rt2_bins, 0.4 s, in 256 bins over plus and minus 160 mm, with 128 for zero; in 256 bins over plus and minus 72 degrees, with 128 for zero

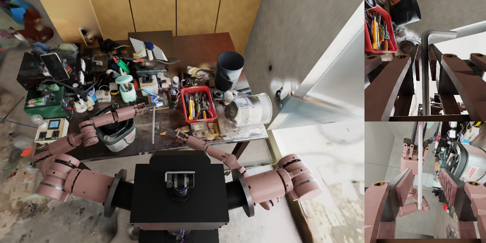R 298 56 349, 43 90 5, 16 -2 -99, 39. L 429 137 382, 46 -86 -20, -14 -29 95, 10. Camera -200 3 1294, 51 -2 -86, 0 -100 2

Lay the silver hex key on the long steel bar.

0 126 126 148 150 151 124 130 111 76 116 120 152 121 255
